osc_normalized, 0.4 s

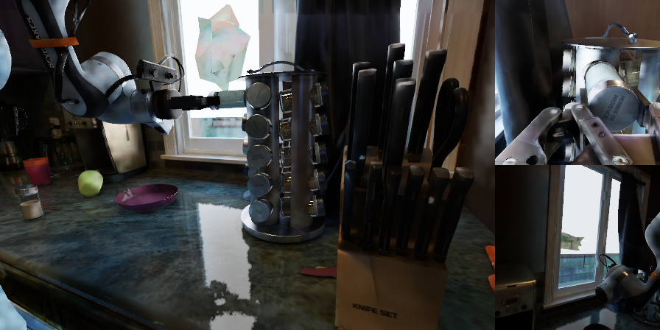R 469 -91 292, 18 -98 2, -98 -18 0, 46. Camera -47 -405 278, 88 42 -24, 42 -91 -4

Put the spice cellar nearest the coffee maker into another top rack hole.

[-0.004, -0.003, -0.005, 0.006, -0.009, 0.010, 0.88]
